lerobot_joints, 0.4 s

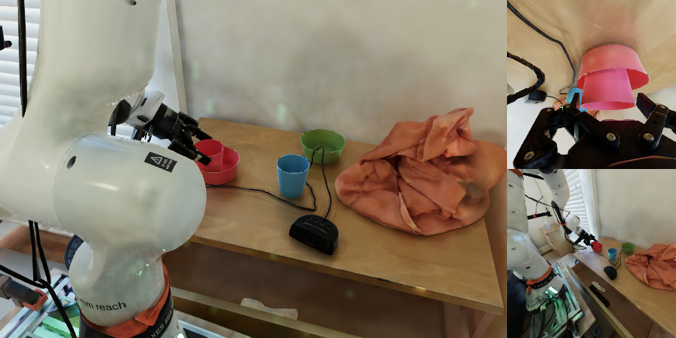R joints 3 26 32 -131 -73 111 154, 470 121 75, 33 -69 -64, 90 43 0, 88. Camera -248 -289 630, 74 31 -60, 38 -93 0
{"j1.pos": 3.2, "j2.pos": 25.6, "j3.pos": 31.9, "j4.pos": -131.2, "j5.pos": -73.3, "j6.pos": 111.3, "j7.pos": 154.0, "grip.pos": 100}

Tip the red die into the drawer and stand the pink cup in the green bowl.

{"j1.pos": 3.2, "j2.pos": 24.7, "j3.pos": 31.6, "j4.pos": -131.7, "j5.pos": -72.8, "j6.pos": 112.5, "j7.pos": 153.0, "grip.pos": 41}
